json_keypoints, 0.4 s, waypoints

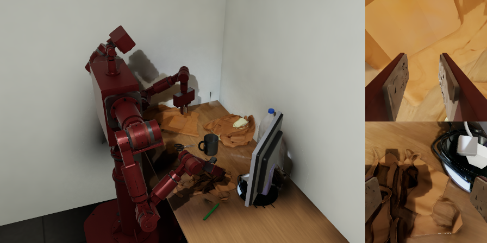R 391 -322 128, 70 19 -69, 39 -91 14, 74. L 461 272 103, 0 0 -100, 94 35 0, 25. Camera -256 -1452 1305, 31 76 -56, 93 -38 0
{"right": {"points": [307.5, -345.0, 210.5, 373.0, -278.9, 121.3, 409.8, -364.4, 134.6]}, "left": {"points": [461.0, 272.1, 223.3, 481.9, 279.5, 103.3, 440.2, 263.9, 103.3]}}

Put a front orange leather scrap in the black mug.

{"right": {"points": [312.0, -269.0, 219.4, 326.2, -228.6, 97.9, 400.3, -279.0, 126.1]}, "left": {"points": [457.5, 213.0, 241.2, 489.6, 205.0, 121.1, 424.6, 220.3, 121.3]}}
